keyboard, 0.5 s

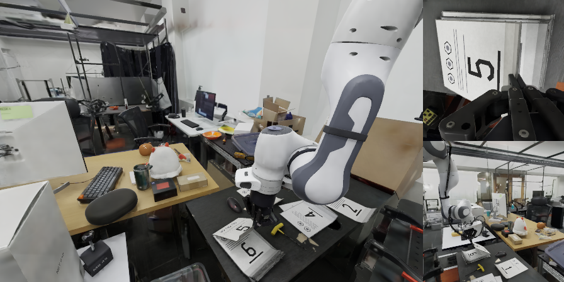R 149 468 431, -5 100 7, 58 8 -81, 3. Camera 615, 0 36 93, 100 0 0

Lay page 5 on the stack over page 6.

> d15 f56 s22 x3
